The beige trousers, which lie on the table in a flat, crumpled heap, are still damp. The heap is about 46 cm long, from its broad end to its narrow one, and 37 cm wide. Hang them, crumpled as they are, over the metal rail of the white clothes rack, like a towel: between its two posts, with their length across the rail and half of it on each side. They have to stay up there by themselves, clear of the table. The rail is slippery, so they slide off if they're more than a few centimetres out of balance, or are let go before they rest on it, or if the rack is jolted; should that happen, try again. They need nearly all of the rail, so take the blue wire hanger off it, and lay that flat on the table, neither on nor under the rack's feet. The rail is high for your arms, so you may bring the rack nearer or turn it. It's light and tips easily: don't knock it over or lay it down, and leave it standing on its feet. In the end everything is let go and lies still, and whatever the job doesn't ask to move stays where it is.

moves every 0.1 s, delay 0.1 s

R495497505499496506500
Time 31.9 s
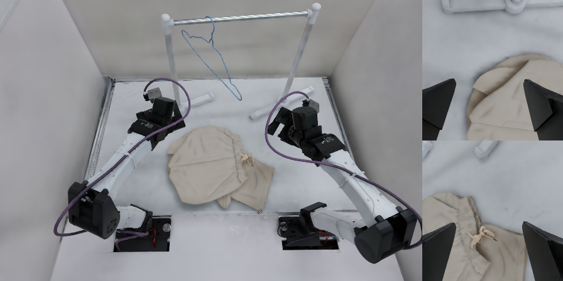C560 R562690371493563577590537479088 L457696379482568571592487536088

R490493510498491513500
R485490514498488518500
R480483518499485521500
R473474520503482523500
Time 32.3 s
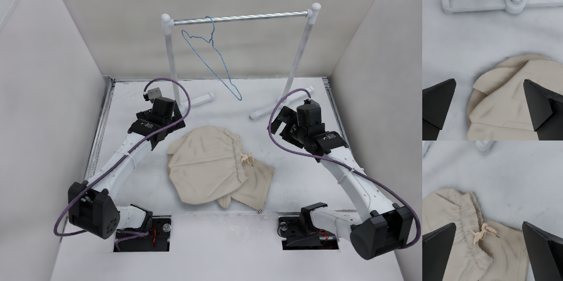C560 R562693372484567572587544478088 L457696379482568571592487536088

R471469521504480525500
R471469521505480525500
R471469520505480525500
R471468519505480525500
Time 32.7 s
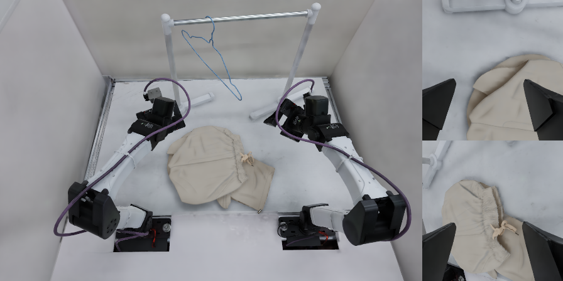C560 R557690377461564566578561486088 L457696379482568571592487536088

R472467519505480525500
R473465519505481526500
R474466518505481526500
R475466517505481527500
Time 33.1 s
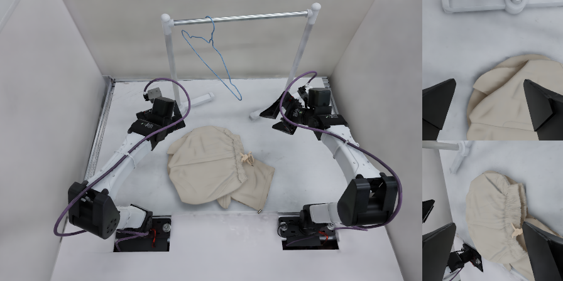C560 R552687382439555557564577494088 L457696379482568571592487536088

R476465516505482526500
R477464516505482526500
R478464515505482526500
R479464515505481526500
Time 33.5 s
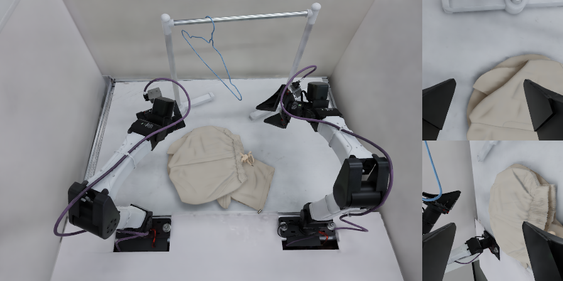C560 R546684387421540547545589498088 L457696379482568571592487536088

R481465514504481526500
R486468509505486520500
R488468507505487518500
R489468505506487517500
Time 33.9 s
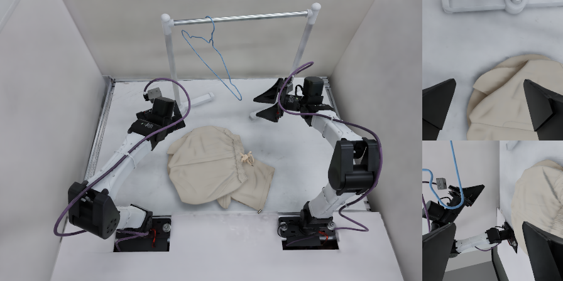C560 R542681393410523536525597499088 L457696379482568571592487536088

R489472506505487516500
R492479505505490512500
R493479503505491510500
R492476502506491510500
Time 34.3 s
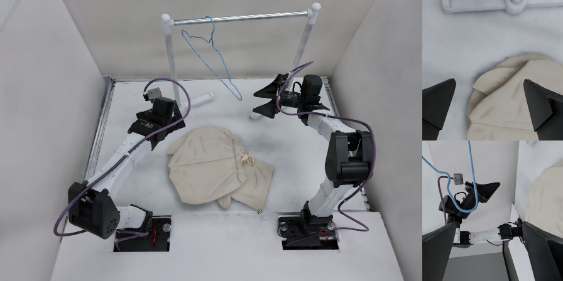C560 R540678396405511530511599499088 L457696379482568571592487536088

R491478502505490510500
R490482503504490510500
R490482502504490510500
R492481500505492507500
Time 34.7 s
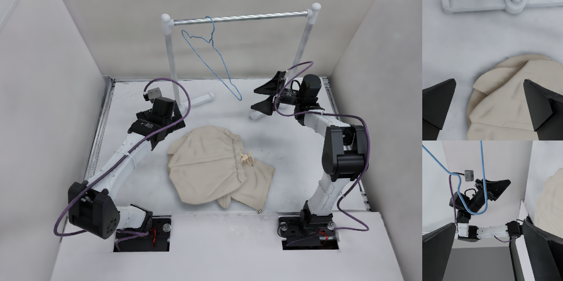C560 R539676398403502524502600499088 L457696379482568571592487536088

R494482498506495505500
R495483496507496502500
R496485497506497501500
R495489498505498501500
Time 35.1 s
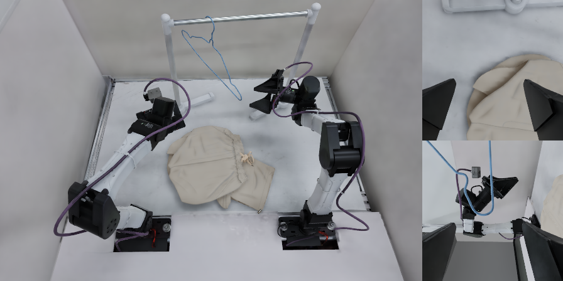C560 R538674398402497521497600499088 L457696379482568571592487536088

R496490499505498500500
R496492499504498500500
R498495499
hold
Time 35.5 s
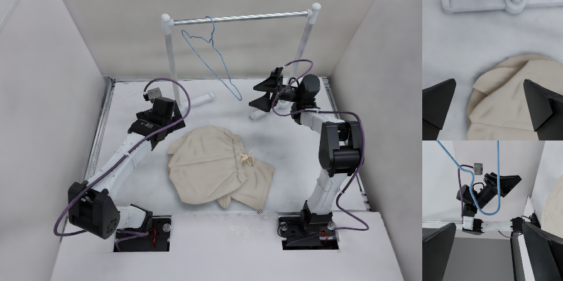C560 R537671397402496518497600503088 L457696379482568571592487536088

hold
hold
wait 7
R487499504
R474497507500500501500
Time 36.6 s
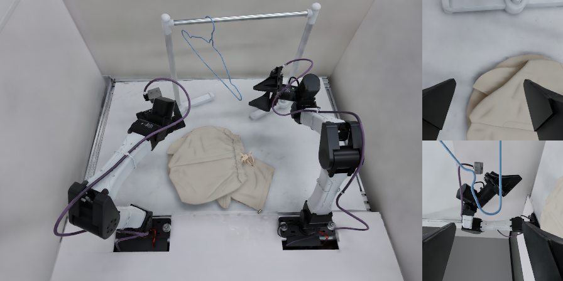C560 R537671397402496518497600504088 L457696379482568571592487536088

R464495509
R462495511
R474498512499503501500
R481499514499504501500
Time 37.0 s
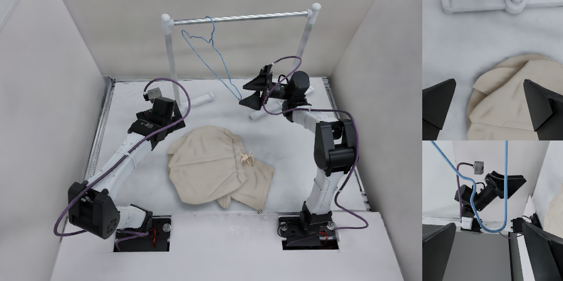C560 R527669397401495514496600505088 L457696379482568571592487536088

R485500514499505500500
R485500512499504500500
R486500509499503500500
R488500508
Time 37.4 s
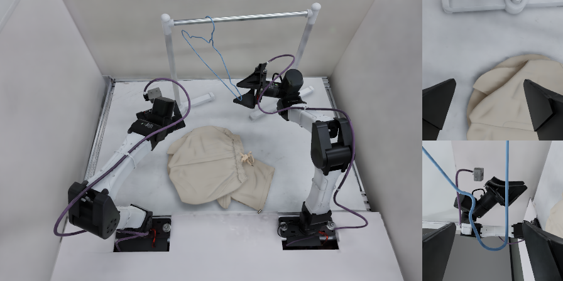C560 R522669399401495515496600505088 L457696379482568571592487536088

R490501509
R490501509
R490500508
R489500507
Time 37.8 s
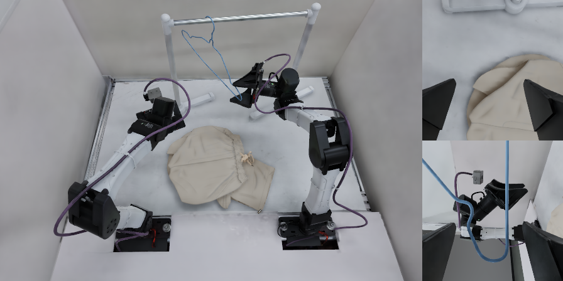C560 R519669400401496516496600504088 L457696379482568571592487536088

R491499506
R494500506
R497500506
R498500506500502501460
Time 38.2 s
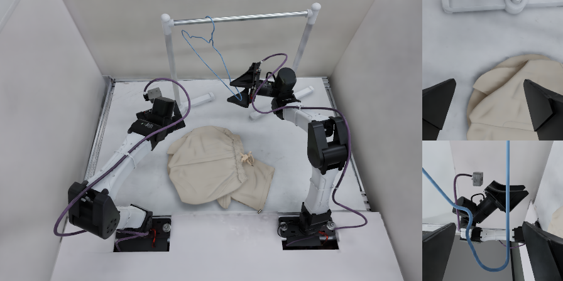C560 R517669400401496516496600504088 L457696379482568571592487536088

R498500505500502501460
R499500505500502501460
R499498504501502501485
R499498502501501501488
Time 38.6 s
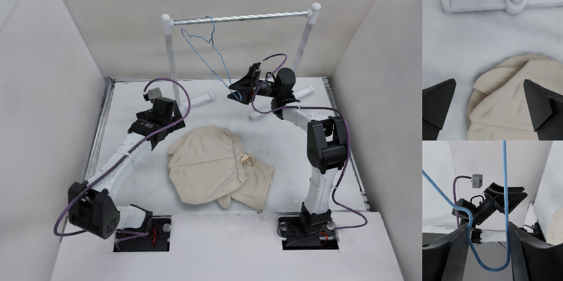C560 R516670401402496517496600504048 L457696379482568571592487536088

R499498501501501500488
R499498501500500500488
R500498500
hold
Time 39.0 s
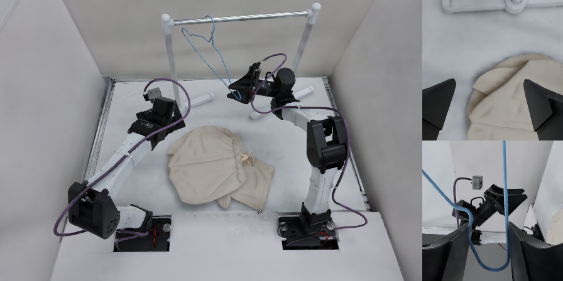C560 R516670401402495518496600504047 L457696379482568571592487536088

hold
hold
R500488499
R500476499
R505470492
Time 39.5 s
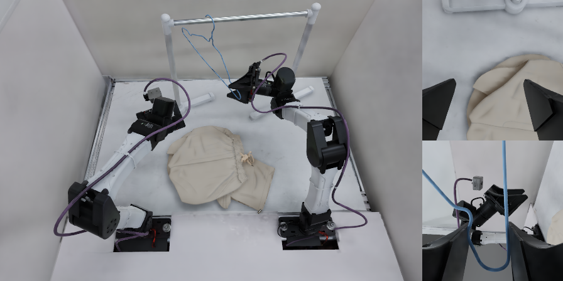C560 R516669402402496518496600504047 L457696379482568571592487536088

R510468484
R519474471
R525477463
R526485461
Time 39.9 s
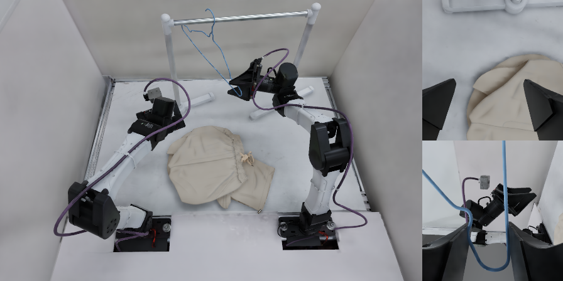C560 R517663399402496518497600502047 L457696379482568571592487536088

R521490473
R518493478
R515495479503499501490
R515496477
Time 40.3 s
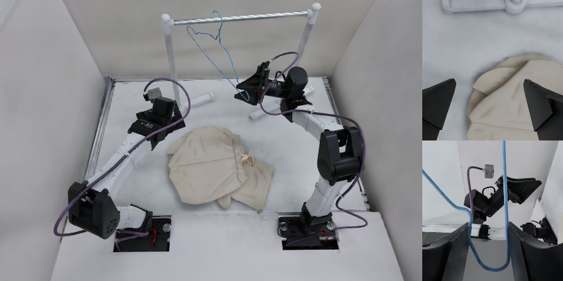C560 R522661393402496519497600501047 L457696379482568571592487536088

R515492478504499501490
R513488480505499501490
R512489481505499500490
R512492482504499500490
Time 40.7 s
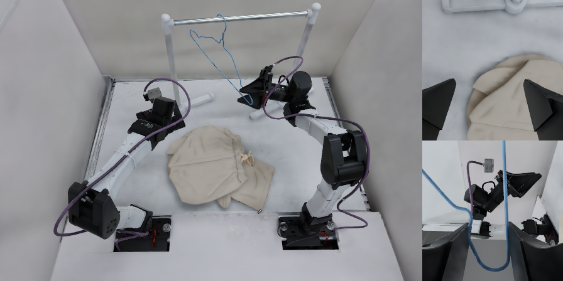C560 R525661389402496519496600501047 L457696379482568571592487536088

R512494482504499500490
R512496483503499500490
R510496486503499500490
R508495489503499500490
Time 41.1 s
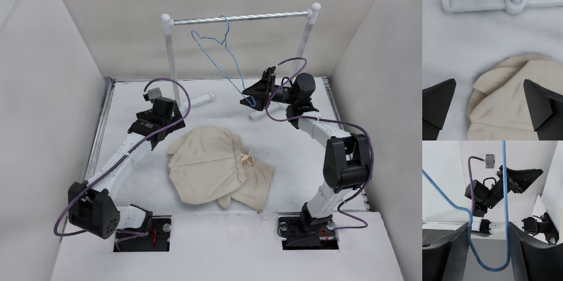C560 R527660387402496519496600501047 L457696379482568571592487536088

R506494490504499500490
R506495490504499500490
R506495491504499500490
R506495491504499500490
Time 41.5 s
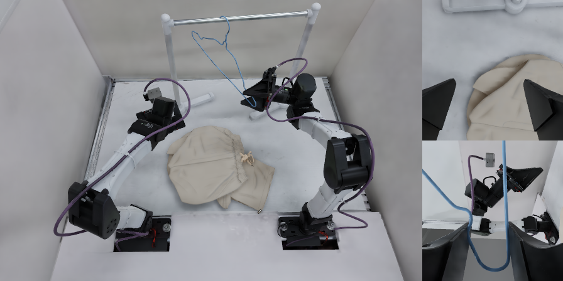C560 R527660386402496518496600501047 L457696379482568571592487536088

R505495492503499500490
R503496494
R501499497
hold
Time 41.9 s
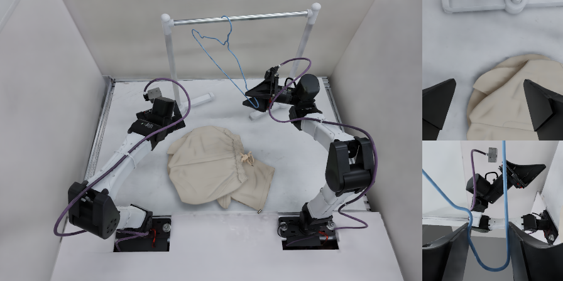C560 R529658384402495517496600505047 L457696379482568571592487536088

R500503501
R500503502
R500502502
R500502502
R500502502
R500502502
R500502502
R500502502
R510508492500502496490
R519515483501504492490
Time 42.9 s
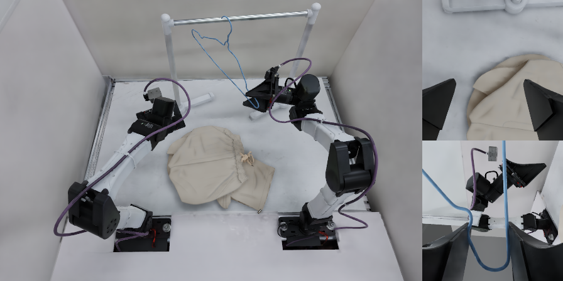C560 R529659383402495517496600505047 L457696379482568571592487536088

R528520474502506488490
R523512475503504489490
R522513472504502488490
R522521471502502487490
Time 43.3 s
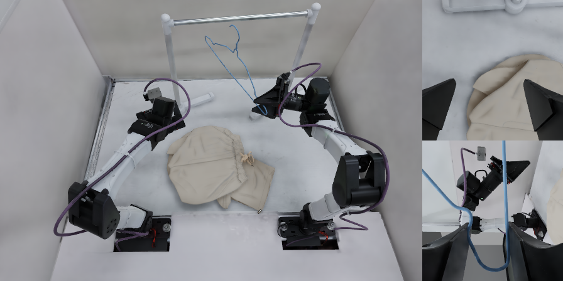C560 R537662379403503525505600507047 L457696379482568571592487536088

R527529468500503486490
R522524472499501489490
R522524470500501488490
R523525468500501487490
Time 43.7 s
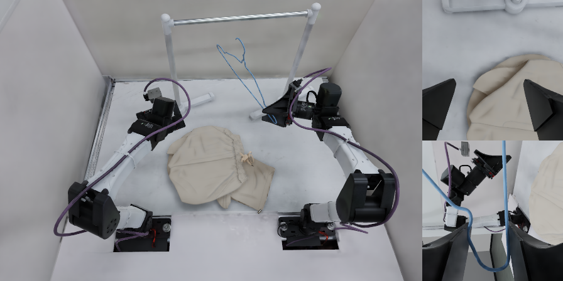C560 R545666372406514530518598510047 L457696379482568571592487536088

R527526464500502486490
R522518470501501489490
R521517468502501489490
R522519468501501488490
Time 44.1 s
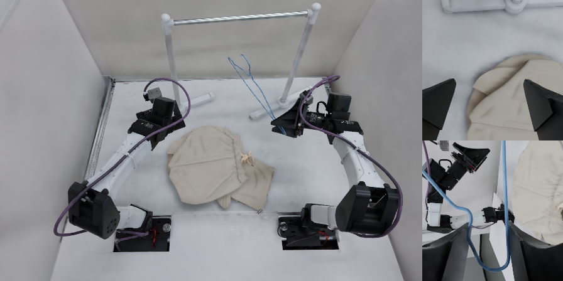C560 R553672365410525535530595510047 L457696379482568571592487536088

R527520465502502487490
R521515470502501489490
R520515468501500489490
R521516467501500488490
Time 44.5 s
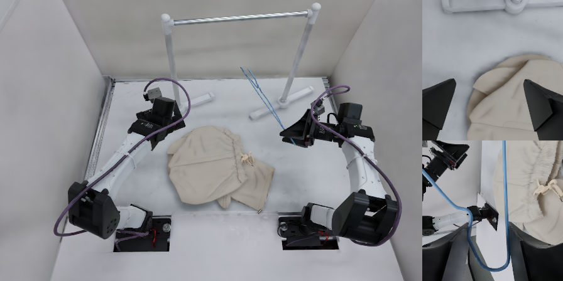C560 R562678358415535540542590511047 L457696379482568571592487536088

R526518465501502487490
R529520465502503485490
R528521465502502485490
R523521467501500487490
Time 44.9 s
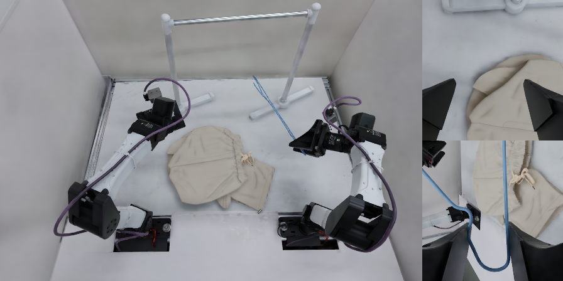C560 R572683351424545547556582511047 L457696379482568571592487536088

R524524469500501486490
R525525471501501485490
R521521475501501487490
R523521478501502485490
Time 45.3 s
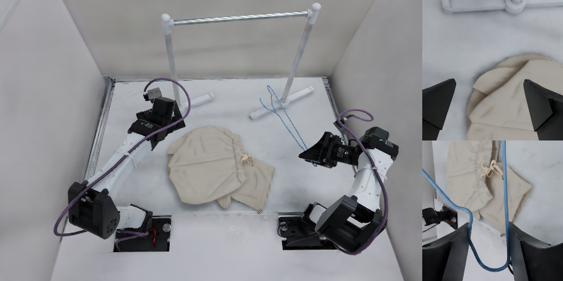C560 R581689345434554552568573509047 L457696379482568571592487536088

R524522481501502484490
R519519485501502488490
R522521488502503486490
R525523491502504485490
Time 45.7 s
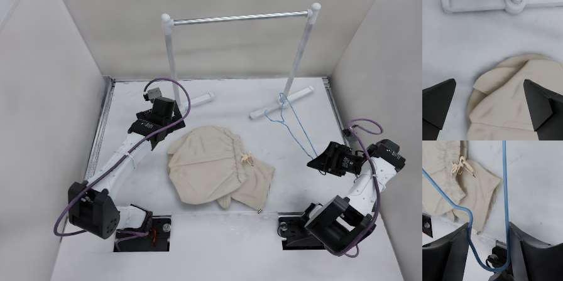C560 R590696340450564558581558507047 L457696379482568571592487536088

R520518494502503488490
R526519496503504485490
R529521497504504483490
R523518497503504487490
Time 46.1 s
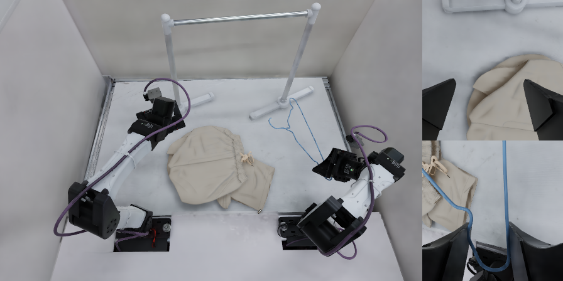C560 R598702338463569562589545503047 L457696379482568571592487536088

R527520497504505485490
R531520499504505483490
R525518499504504486490
R529519499504504484490
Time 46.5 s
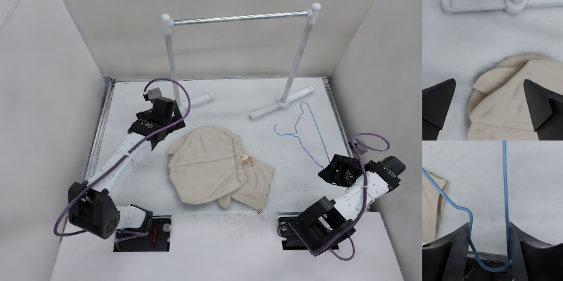C560 R606709336479572566595530498047 L457696379482568571592487536088

R533519500505505482490
R527516500504504485490
R528519500504505483490
R530520502505505481490
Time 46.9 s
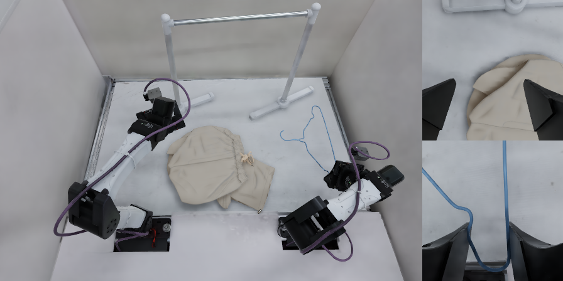C560 R613716335495572569599515492047 L457696379482568571592487536088

R525529501504504485490
R521529502503502490490
R517521504503500494490
R512518505503499496490
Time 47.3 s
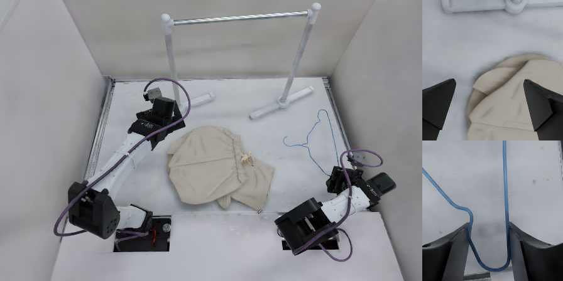C560 R619725334507570571599502488047 L457696379482568571592487536088

R508515505503499498490
R504513505503499498490
R502511505
R501510505
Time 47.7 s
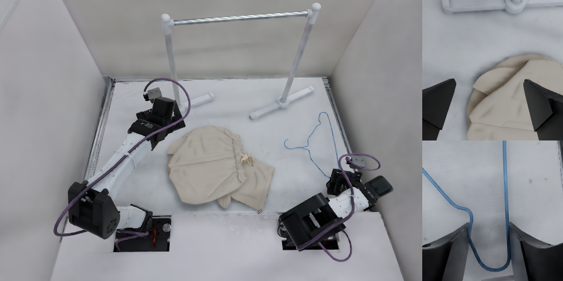C560 R621730334509569572599500488047 L457696379482568571592487536088

R500509504
R500509504
R499509503
R499507503
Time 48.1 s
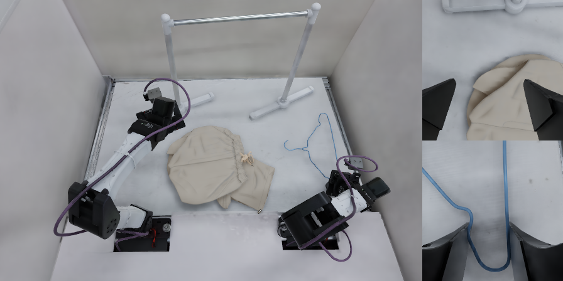C560 R621733335510569572599498488047 L457696379482568571592487536088

R498505503501499502525
R498502503501499502525
R498501503501499502522
R497501502
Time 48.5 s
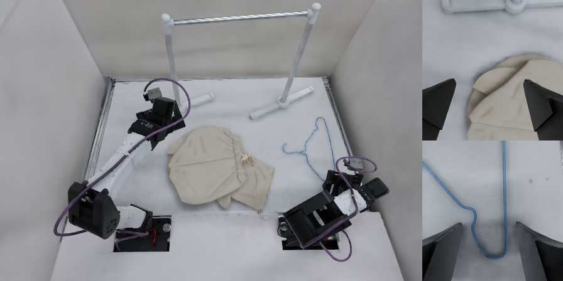C560 R622734335510568572599498488070 L457696379482568571592487536088

R496501502
R496501502
R497500502
R497500502
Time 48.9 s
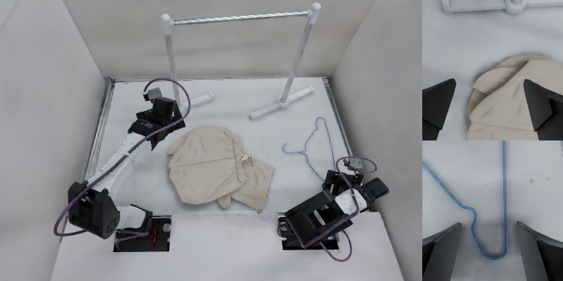C560 R622735335510569572599499488072 L457696379482568571592487536088

R498500502
R498499502
R498499502
R498499501
